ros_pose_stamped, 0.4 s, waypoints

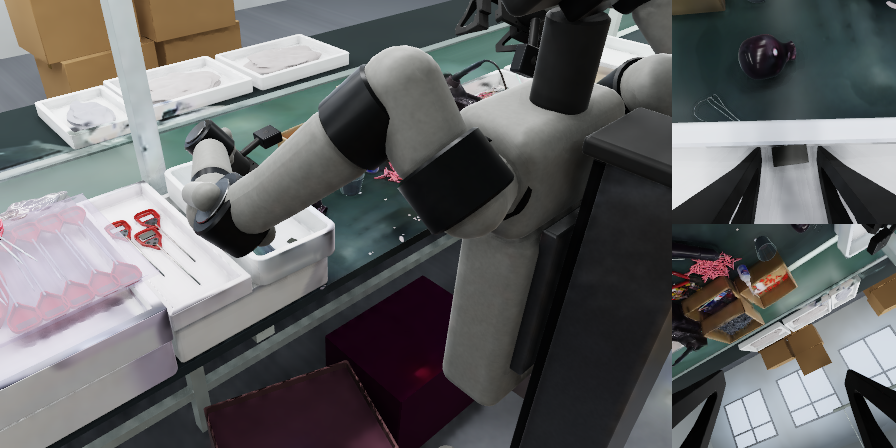R 277 -254 434, 77 3 -63, 30 86 41, 89. L 547 25 109, -4 -59 -81, -100 6 1, 42. Camera -298 552 726, 63 -53 -57, -65 -76 0
right_pose: {position: {x: 0.2768, y: -0.2535, z: 0.4337}, orientation: {x: 0.234, y: 0.873, z: 0.126, w: 0.410}}
right_gripper: {position: 0.0891}
left_pose: {position: {x: 0.5473, y: 0.0245, z: 0.1094}, orientation: {x: 0.652, y: -0.692, z: 0.210, w: 0.227}}
left_gripper: {position: 0.0419}

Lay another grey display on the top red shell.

right_gripper: {position: 0.0893}
left_pose: {position: {x: 0.5477, y: 0.0244, z: 0.1030}, orientation: {x: 0.653, y: -0.691, z: 0.214, w: 0.226}}
left_gripper: {position: 0.0429}
